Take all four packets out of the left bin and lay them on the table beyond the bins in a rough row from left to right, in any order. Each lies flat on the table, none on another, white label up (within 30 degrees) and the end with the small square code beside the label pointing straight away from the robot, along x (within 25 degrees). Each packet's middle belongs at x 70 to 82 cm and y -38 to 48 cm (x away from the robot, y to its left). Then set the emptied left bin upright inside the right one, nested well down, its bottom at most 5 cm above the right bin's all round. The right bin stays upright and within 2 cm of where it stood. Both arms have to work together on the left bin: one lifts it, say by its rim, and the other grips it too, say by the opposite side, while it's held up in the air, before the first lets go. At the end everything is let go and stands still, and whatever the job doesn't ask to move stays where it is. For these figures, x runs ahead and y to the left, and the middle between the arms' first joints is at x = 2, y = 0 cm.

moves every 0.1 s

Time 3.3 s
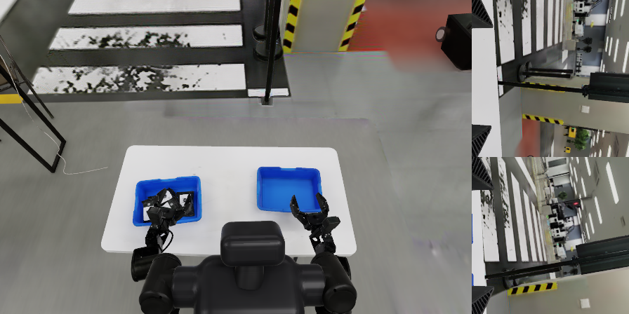C558 R571772383482500598597518518104e570762235 L441773388526511596596494474105e443769243

L497503499497501502491
L493506499495502503491
L485509497491504507484e456491500
L481514496487506509488e441487503
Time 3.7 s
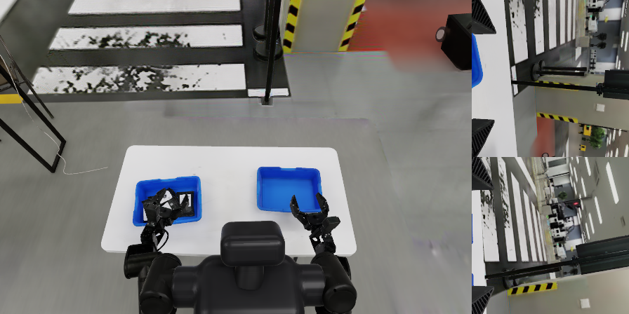C558 R571772383482500598597518518104e570762235 L438777387528520594596495472096e436768244

L473520494482510513484
L468525493478512514489
L462523495478514514490
L462525494478516513494
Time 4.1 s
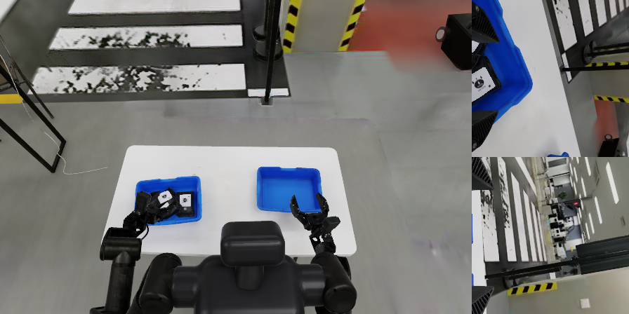C558 R571772383482500598597518518104e570762235 L425789383538556574588502453079e407758255

L460527494478518512500
L461528494477520510500
L464530494479519508500
L467530494482517506500
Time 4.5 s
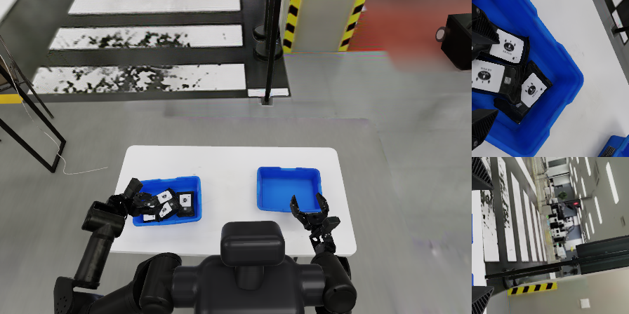C558 R571772383482500598597518518104e570762235 L411800381546579542571495430077e387740272

L474530494485513504500
L478525496489510503500
L488518498493506501500
L493514500497503501500
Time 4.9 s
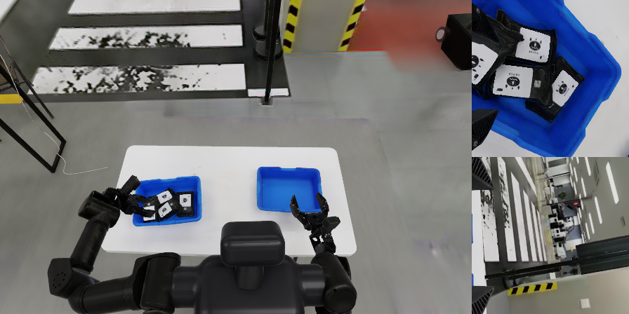C558 R571772383482500598597518518104e570762235 L404809379547585525562488423077e383734283

L498507501
L500503500
hold
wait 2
L507501501499501500500
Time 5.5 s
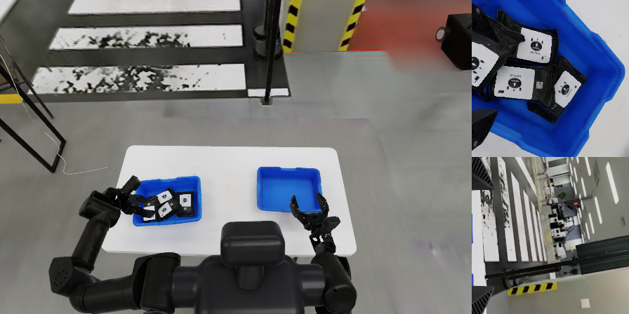C558 R571772383482500598597518518104e570762235 L404811379547585524562487422077e383735284

L513502502499503500500
L523512506499504500500
L528523509500504501500
L528531509
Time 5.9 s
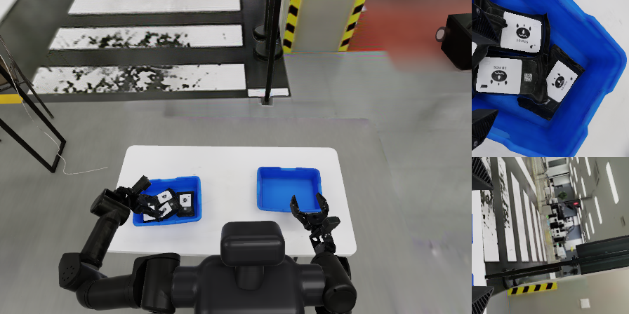C558 R571772383482500598597518518104e570762235 L413817382547586521558487420077e386739288

L522534510
L516528508
L513521506
L507513505
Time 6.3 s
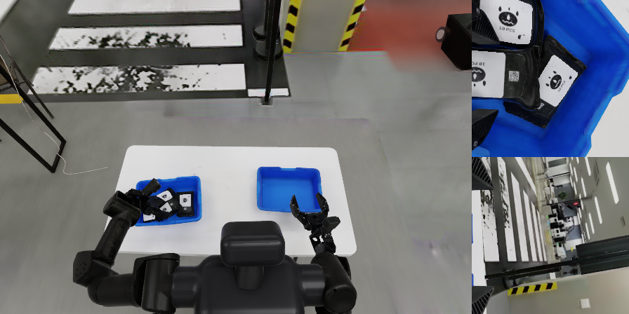C558 R571772383482500598597518518104e570762235 L419827384547586520558487419077e391746291

L505509503
L501504501500499500460
L500502500500500500460
L500501499499500500460
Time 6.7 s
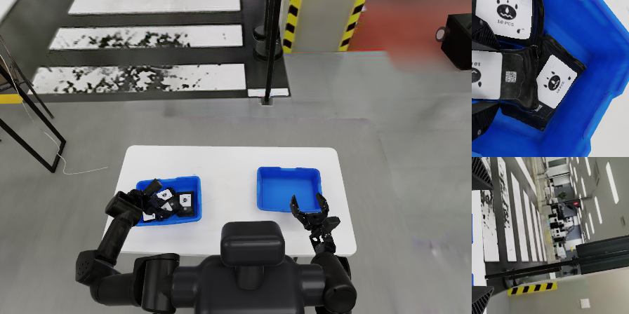C558 R571772383482500598597518518104e570762235 L420829385548585521558487419061e392747292

L500502499499500500460
L502499501501500499460
L504497502502500497460
L508490505503500495490
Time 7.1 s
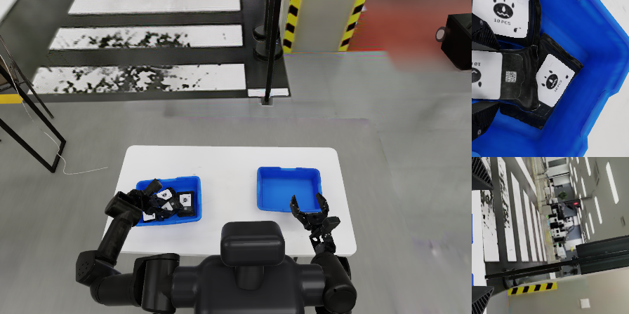C558 R571772383482500598597518518104e570762235 L421828385550584522557487419061e392747292

L510484508504499494490
L511473510505500494490
L511465511505500494490
L507460511503500497490
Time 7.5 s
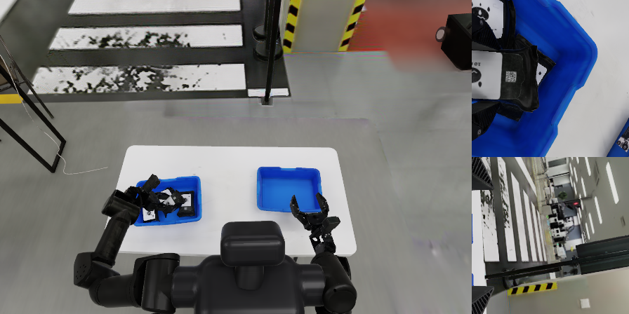C558 R571772383482500598597518518104e570762235 L425817389556578526557487419060e391746291

L504459510
L503467510
L502475509
L502488504
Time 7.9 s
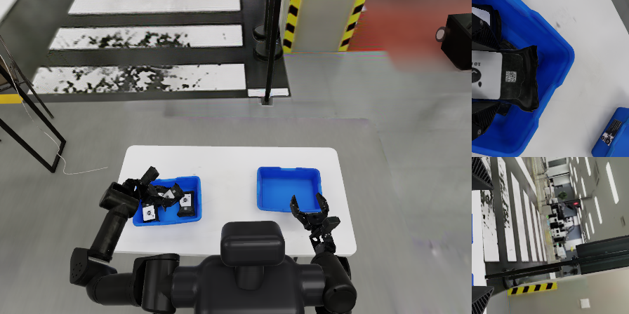C558 R571772383482500598597518518104e570762235 L427806392556578527556487418060e390743292

L501494502
L500498500
hold
hold
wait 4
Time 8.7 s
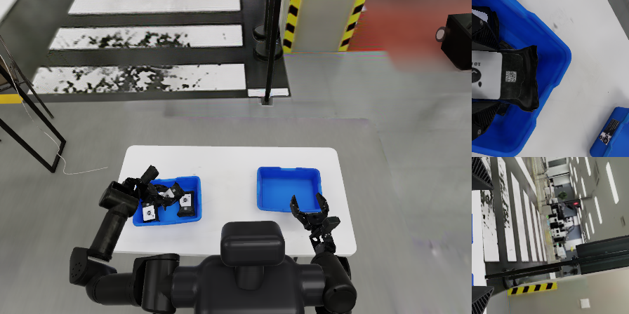C558 R571772383482500598597518518104e570762235 L427805392556578527556487418060e390743293

L502498506501499501504
L504497512
L509495524503497504500
L512494532504496506500
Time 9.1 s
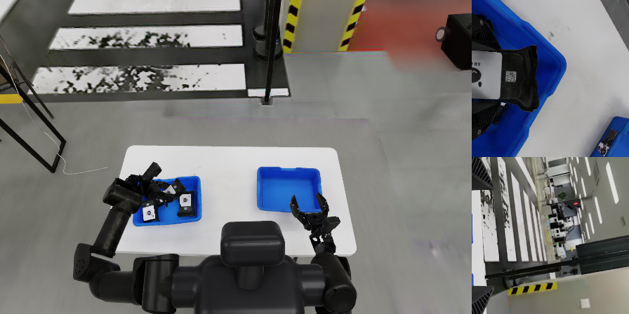C558 R571772383482500598597518518104e570762235 L428805398552580531560491420060e392745297

L520490545506494508500
L522490554506491509500
L528490558506487508500
L528493560506483507500
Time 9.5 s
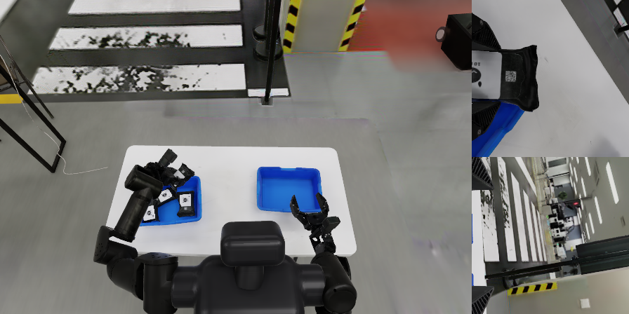C558 R571772383482500598597518518104e570762235 L435803416537582542571504430060e401749310

L532498558506480503500
L532502556505477501500
L531509550505473498500
L531511546507471495500
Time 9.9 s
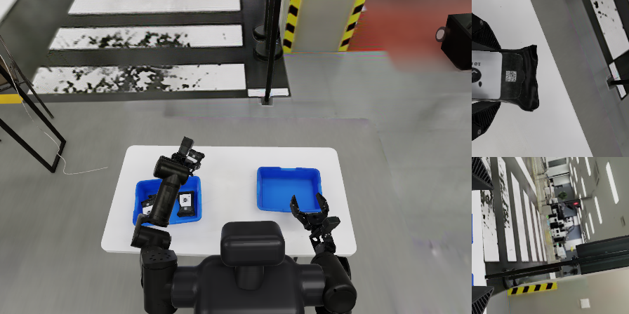C558 R571772383482500598597518518104e570762235 L447805441514578561592512464060e430756326

L528522536506473492500
L525528529505477490500
L516534522504482492500
L512536518503486493500e511494508
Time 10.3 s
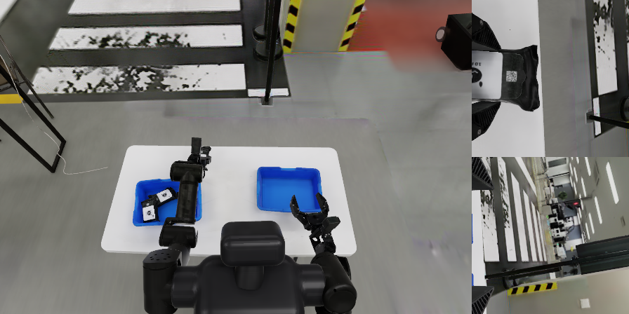C558 R571772383482500598597518518104e570762235 L456816452502572569600502494060e451758329

L506537513501492496500
L502535511
L501526508
L502519507
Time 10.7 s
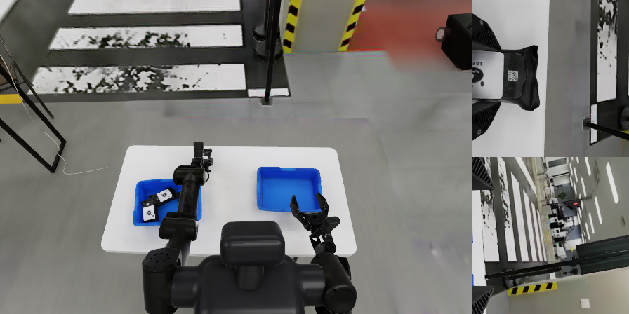C558 R571772383482500598597518518104e570762235 L457828457501571571600500499060e451753334

L502514503500500500517
L502512499499500500517e495490508
L502508498499500500513e495494505
L497502500499501502505
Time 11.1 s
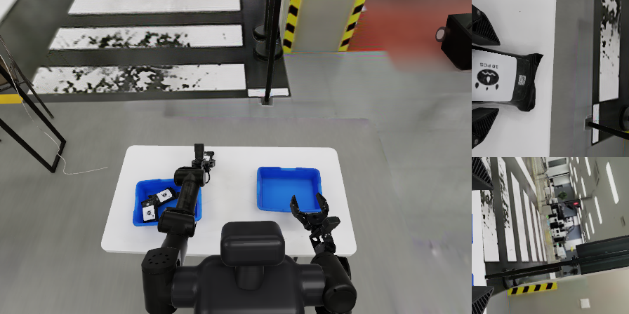C558 R571772383482500598597518518104e570762235 L458832457501572570600499499075e450749337

L499498502
L500498501
hold
hold
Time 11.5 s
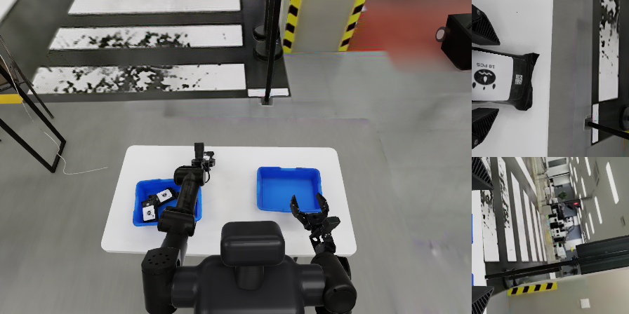C558 R571772383482500598597518518104e570762235 L457831458501571570600500499075e450749337

hold
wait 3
L500494499
L500488497
L499476494
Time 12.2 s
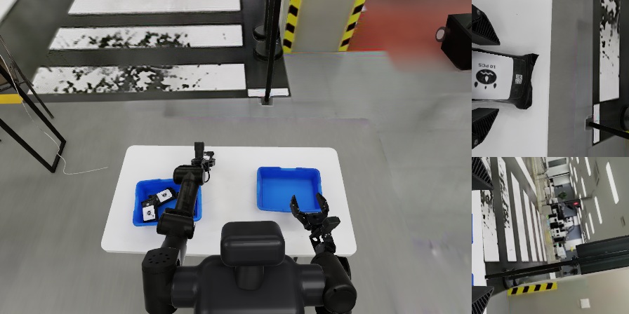C558 R571772383482500598597518518104e570762235 L457828456501572569600500499075e448752335

L497469490
L491464482e475519477
L487464474501499500500e471518475
L478473463500499501500
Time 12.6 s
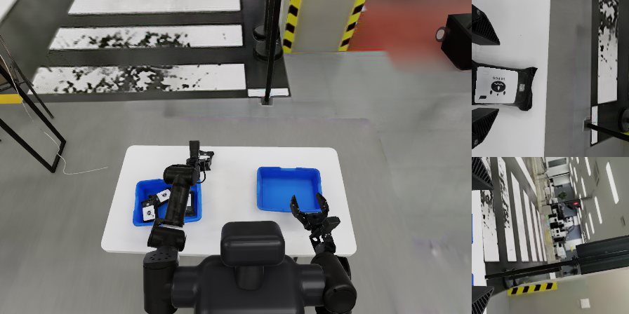C558 R571772383482500598597518518104e570762235 L454816449500572569600500500075e440759327

L477479457499498500500
L467487449498497501500
L465491446499497500500e473517456
L462495443499497500500e471514453
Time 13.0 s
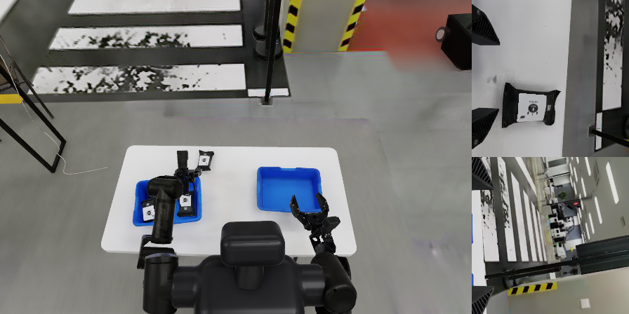C558 R571772383482500598597518518104e570762235 L441810427497574567600501503075e430767310

L461496443498497501500
L463495444498497501500
L463494444498497501500
L462495443498497501500e477500451
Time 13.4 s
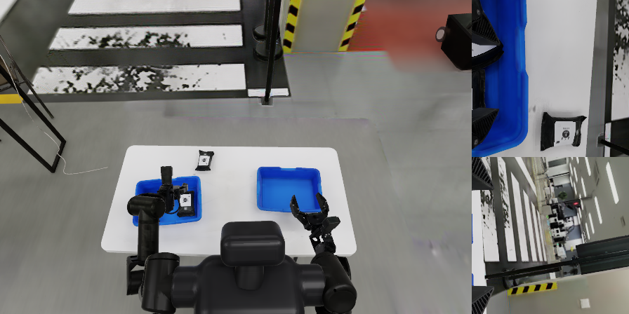C558 R571772383482500598597518518104e570762235 L426808404495576565600502506075e422770291

L462495443498497501500e474495449
L460496442498497502500
L461495442498497502500
L465499446498497501500
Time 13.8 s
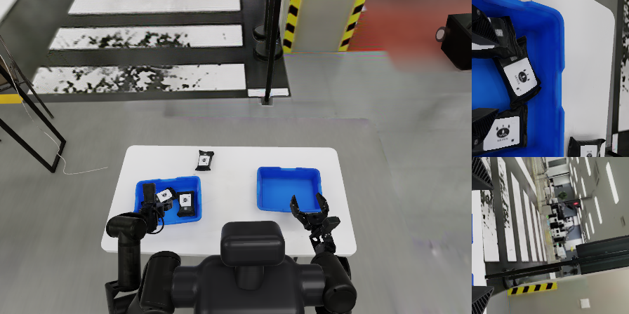C558 R571772383482500598597518518104e570762235 L413806385492577563600503509075e414768274

L468502451498497501500e478475445
L475506461498497501500e478472453
L478509467498498502500
L489510480
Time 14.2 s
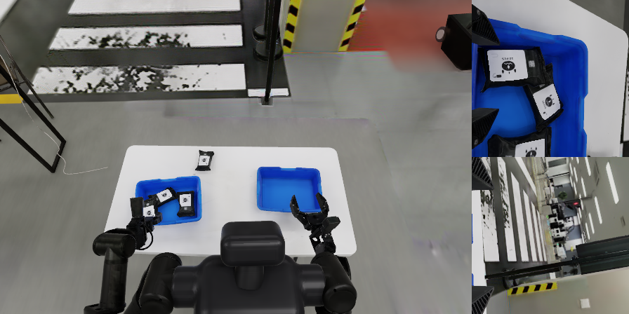C558 R571772383482500598597518518104e570762235 L402808369489578561599504513075e407759255

L492509488
L497505496
L499502498e496496498
Le496497500
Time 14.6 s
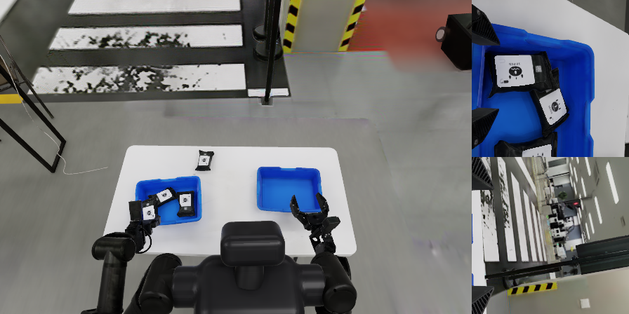C558 R571772383482500598597518518104e570762235 L400810367488578561599505513075e406757252

hold
hold
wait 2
L499505504498498501500
L498511508496497501500
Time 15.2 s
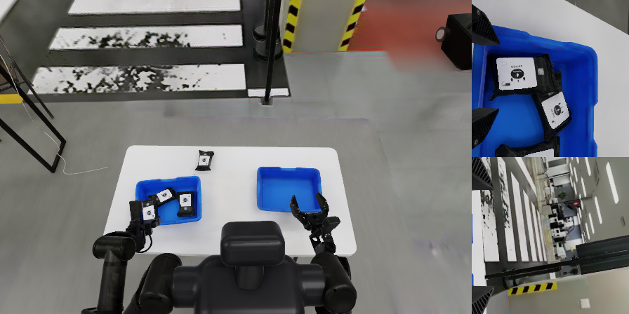C558 R571772383482500598597518518104e570762235 L400811366486579559599506514075e406757253

L498521518495495502500
L495529525494493504500
L498531525495495502500e497507534
L496527524498498501500e492500525
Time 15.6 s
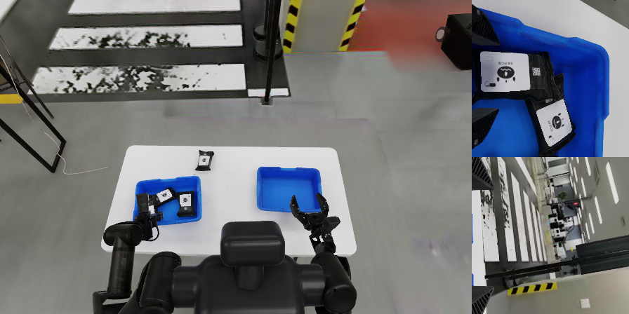C558 R571772383482500598597518518104e570762235 L398823375479583552597511522075e407762267

L494522516
L497518512
L497511508
L497506505
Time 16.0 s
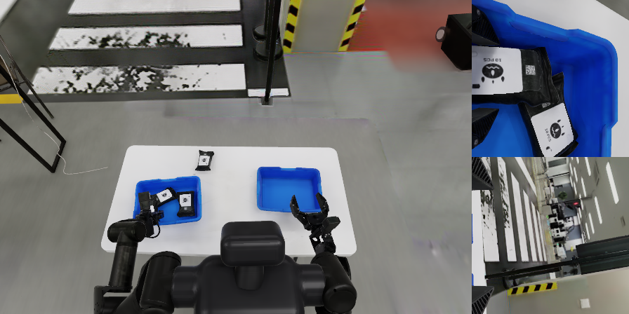C558 R571772383482500598597518518104e570762235 L396829379478583551597512522075e406762271

L502502506502500493500
L505501508503500486500
L503499507504499486500
L501499506503499489500
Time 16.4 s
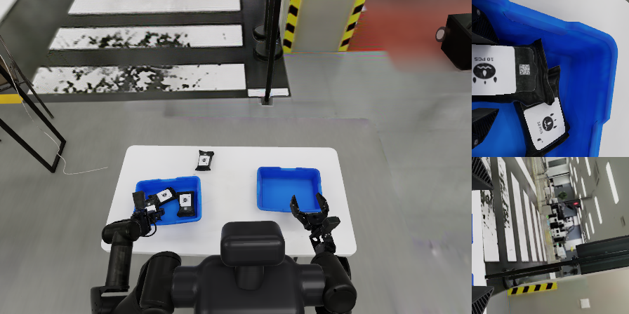C558 R571772383482500598597518518104e570762235 L399830382491584554598497521075e405761271

L501500502502499494460
L498499501501499499460
L500499501500500500460
L500500500500500500460
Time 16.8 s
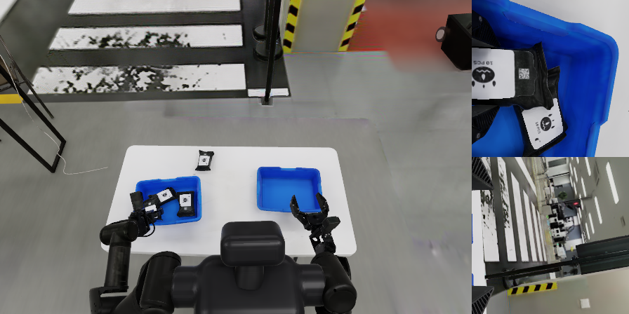C558 R571772383482500598597518518104e570762235 L399830382495584555597492522066e404761271

L500494501500500500460
L500488501500500500460
L501472504
L501460507
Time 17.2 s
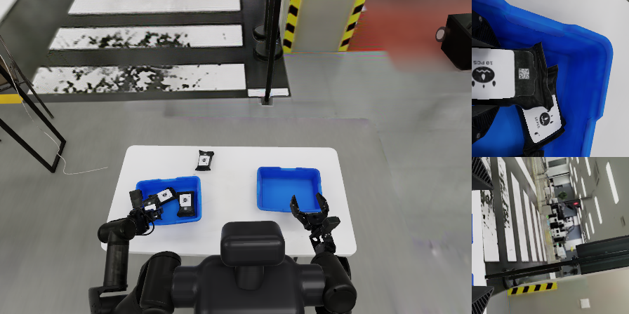C558 R571772383482500598597518518104e570762235 L399826381495584553597492522066e404761271

L501452512
L502451513
L502460513e487490513
L501471511e481484506
